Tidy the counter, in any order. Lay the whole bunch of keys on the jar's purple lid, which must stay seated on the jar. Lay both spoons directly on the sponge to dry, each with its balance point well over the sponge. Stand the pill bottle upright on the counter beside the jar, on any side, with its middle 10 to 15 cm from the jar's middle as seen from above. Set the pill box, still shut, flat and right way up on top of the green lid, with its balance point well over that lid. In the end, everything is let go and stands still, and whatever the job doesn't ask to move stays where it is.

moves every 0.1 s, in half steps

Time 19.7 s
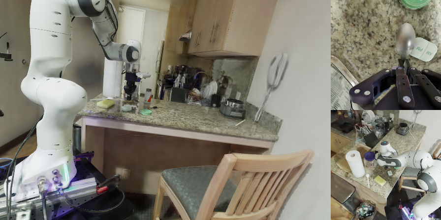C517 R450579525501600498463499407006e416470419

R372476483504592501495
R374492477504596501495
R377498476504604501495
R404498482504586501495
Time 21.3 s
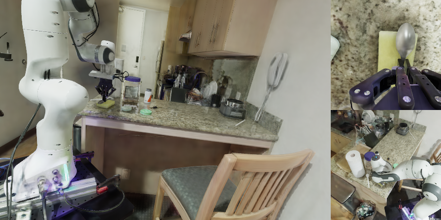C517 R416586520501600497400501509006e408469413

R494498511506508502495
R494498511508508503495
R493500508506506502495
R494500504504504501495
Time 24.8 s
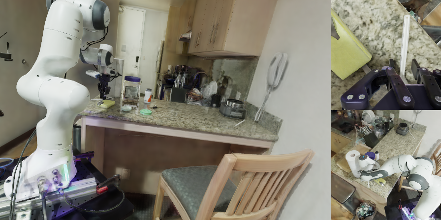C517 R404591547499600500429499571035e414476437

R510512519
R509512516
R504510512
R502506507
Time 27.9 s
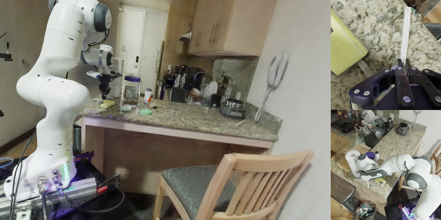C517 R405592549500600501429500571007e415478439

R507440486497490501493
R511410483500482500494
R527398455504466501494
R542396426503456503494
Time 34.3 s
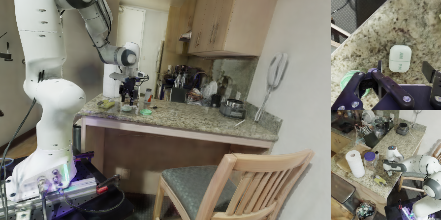C517 R453584510500600500422500563073e411468409

hold
hold
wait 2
R501516503500502500500
R500534504500506500500
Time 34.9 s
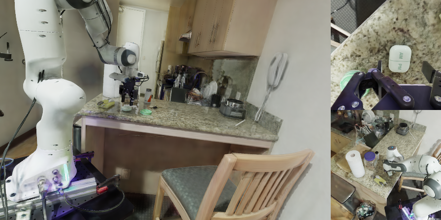C517 R453584510500600501422500563073e411468409

R500544504498508499500
R499550502497508501500
R499542502
R499532502
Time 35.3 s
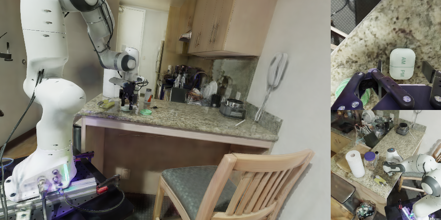C517 R453591510500600500424500565073e414469413

R499516502
R499504502
R499496502501500498460
R499494502501500498460
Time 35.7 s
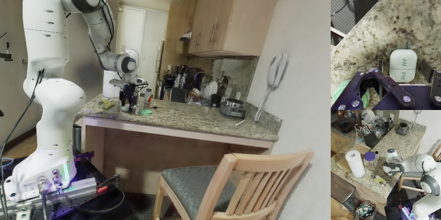C517 R453593511500600500425500566070e414469414

R499494502501500498460
R498494499500500500460
R499494497500500500460
R500496496500502500460
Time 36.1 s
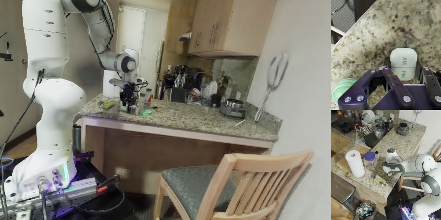C517 R453592511500600500424500565043e414469414

R500478496500500500460
R500462496500500500460
R515438493500490500490
R531418492499480502490
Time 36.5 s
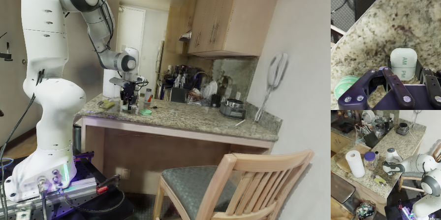C517 R454589512501600501424500565043e414469413

R578418486497466501490
R617426484497456503490
R637452482497450503490
R642474484495448502490
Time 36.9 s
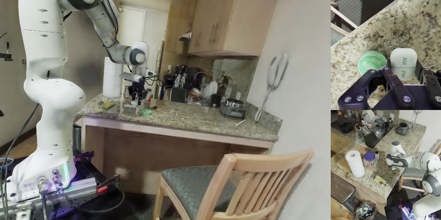C517 R470580510502600502413500550043e415468411

R612506490494446504490
R582526498494446504490
R545536504494452504490
R523534508497460503490
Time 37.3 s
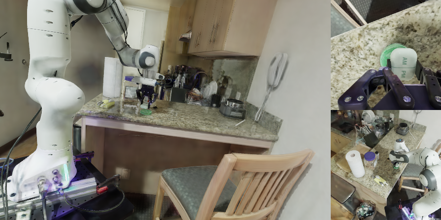C517 R482584508500600500404500529043e420470415

R513526511499472502490
R509518510499482502490
R510506508500488500490
R510500508502492501490
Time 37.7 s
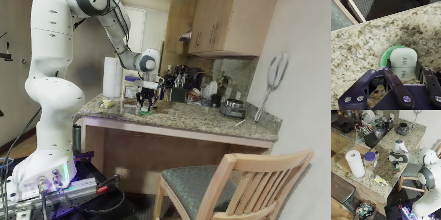C517 R482588508500600499403500522043e422470418

R509494510502492501490
R507492509502492501490
R507492509502492501490
R508494507502494501490
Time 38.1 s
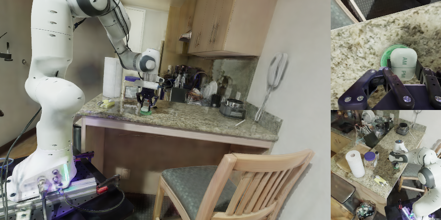C517 R482587508500600500402500521043e422470418

R506494507
R505498504
hold
hold
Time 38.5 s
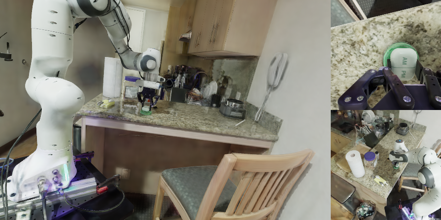C517 R484587509501600500402501519043e423471418

R495500502
R495500502
R496498500
R496498499
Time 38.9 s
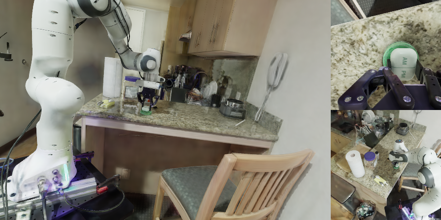C517 R483587509500600500402500519043e423471419

hold
R496498499
hold
hold
hold
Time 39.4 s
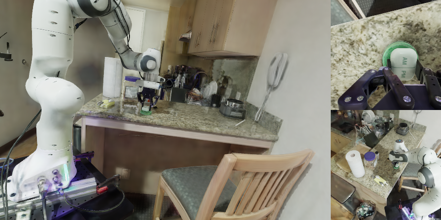C517 R483587509500600500402500520043e423471419

hold
R499498497500500500519
R499498497500500500519
R499498497500500500519
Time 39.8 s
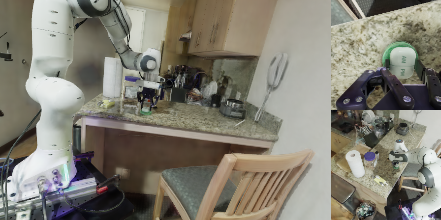C517 R483587509500600500402500520054e423471419

R499498497500500500513
R499482497500498500500
R499466497
R503448510500482500500
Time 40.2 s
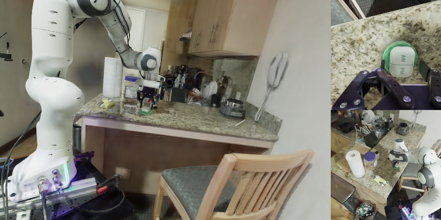C517 R483585509500600500402500518063e423471418

R507434522500466500500
R521444563500442500474
R533458600500424500474
R546486636500412500477
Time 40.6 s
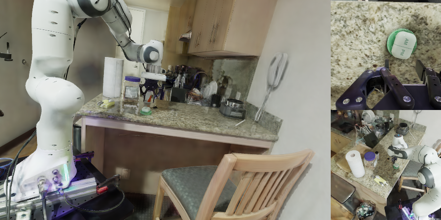C517 R486575517500600501401501490046e424472420

R557512662497406501486
R559540658496404500495
R557558645496402500500
R547570605494404498500
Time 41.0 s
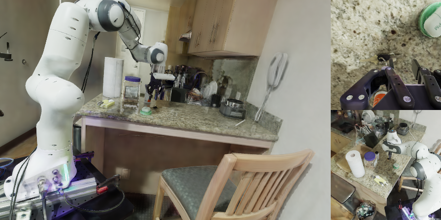C517 R491577537498600502417500444036e433479435

R539572568495408496500
R529562536495426496500
R523548517498442495500
R522534510498464495500
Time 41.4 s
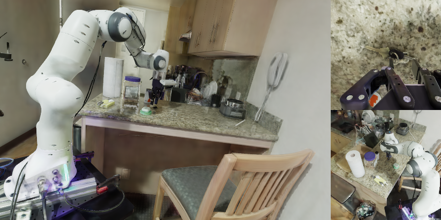C517 R493586542497600500442498418036e438485442

R518528509500480494500
R517520511500490494500
R515516510501494492500
R517514511501496492500
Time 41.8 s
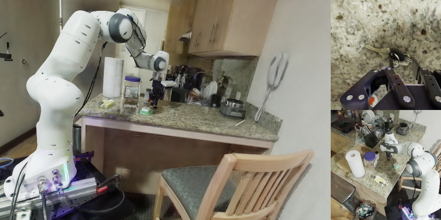C517 R493587542496600499447497415036e439486442

R517514511501496492500
R517514511501496492500
R517514511501498492500
R514512509502498494500
R510510508
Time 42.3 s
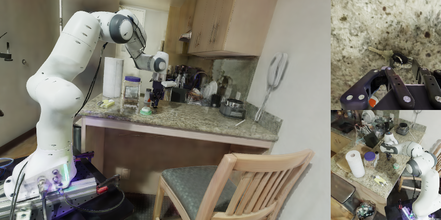C517 R494588542499600499448499415036e439486443

R505504504
hold
hold
hold
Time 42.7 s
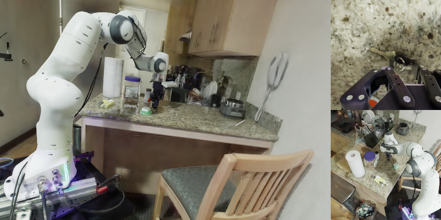C517 R495589543500600500448500414036e440487443

hold
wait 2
R498498499500502500464
R498498499500502500464
R498498499500502500466
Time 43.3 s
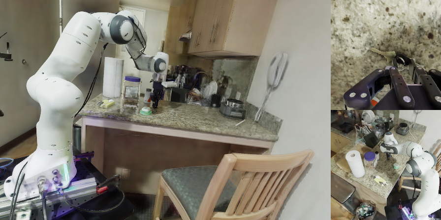C517 R495589543500600500448500414025e440487443

R498498499500502500476
R498498499500502500485
R498498499500502500494
hold
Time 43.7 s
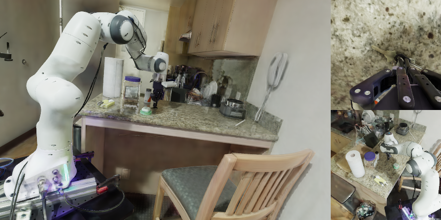C517 R495589543500600500448500415004e440487443

hold
R499482497
R499466497
R494430500500506500496
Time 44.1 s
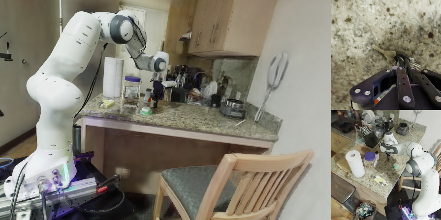C517 R496587544500600501447501415004e439486443

R489398500497512501496
R468364512497526503496
R450342524497538503496
R430334538497548503496
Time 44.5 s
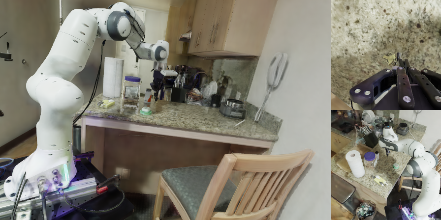C517 R493568546501600501436501423004e437484441

R421336547497552503496
R412346553499554504496
R411354557499556504496
R411386557498558506497
